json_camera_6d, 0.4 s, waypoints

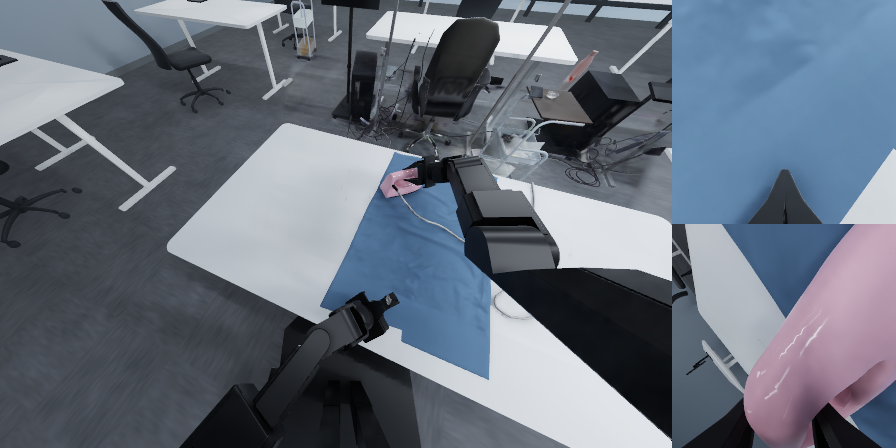R 260 -184 696, -62 -10 78, 16 96 25, 34. L 123 236 528, 63 10 77, 45 77 -46, 0. Base. Camera 590, -1 -51 -86
{"right": {"position": [0.260, -0.184, 0.696], "rotation": [0.772, -0.275, 0.574, 0.157, 0.956, 0.246], "gripper": 0.034}, "left": {"position": [0.123, 0.236, 0.528], "rotation": [0.638, -0.636, -0.434, 0.449, 0.765, -0.462], "gripper": 0.000}, "base": [0.000, 0.000, 0.000]}

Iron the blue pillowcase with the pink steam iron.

{"right": {"position": [0.233, -0.140, 0.671], "rotation": [0.764, -0.289, 0.577, 0.182, 0.955, 0.236], "gripper": 0.000}, "left": {"position": [0.122, 0.238, 0.530], "rotation": [0.648, -0.631, -0.426, 0.444, 0.768, -0.462], "gripper": 0.000}, "base": [0.000, 0.000, 0.001]}
